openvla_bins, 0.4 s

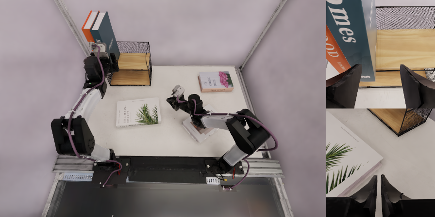R 31 -53 859, -76 -47 45, 62 -72 31, 6. L -289 -264 799, 4 -81 59, 100 4 -2, 62. Camera 845, -1 -50 -87

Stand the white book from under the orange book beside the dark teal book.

132 136 127 116 117 117 0 133 164 124 112 142 145 150
